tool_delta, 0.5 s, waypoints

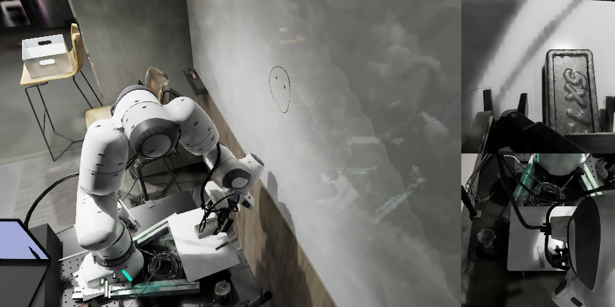R -84 1030 708, -53 81 -27, -46 0 89, 89. Camera 1107, 0 67 74, 100 0 0

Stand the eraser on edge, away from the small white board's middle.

R498500502501499502499
